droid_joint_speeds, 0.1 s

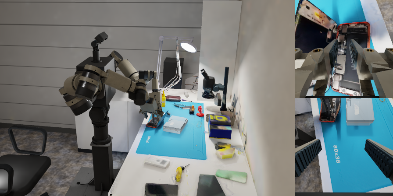R joints 29 43 126 90 -29 41 -71, 401 -303 135, 17 54 -82, 96 -29 1, 75. L joints -136 -116 153 -75 -37 79 29, 398 -89 33, 7 -59 -81, -94 22 -25, 22. Camera 518 -1775 800, -10 93 -34, 99 10 0

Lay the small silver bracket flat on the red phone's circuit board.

[0.00, 0.00, 0.00, 0.00, 0.00, 0.00, 0.00, 0.00, -0.24, 0.15, -0.19, -0.46, -0.22, 0.43, -0.16, 0.72]
